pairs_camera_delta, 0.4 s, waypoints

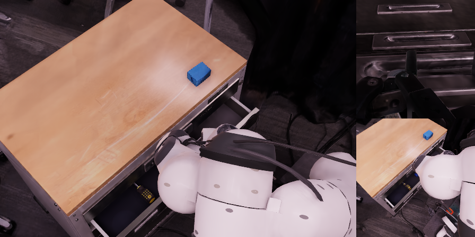R 64 183 1356, -18 40 90, -71 58 -41, 46. Camera 1088, 0 -53 -85

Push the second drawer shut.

position x=-44 y=-46 z=+35 rotation rx=+6.9 ry=-3.2 rz=+1.8 grip=+1
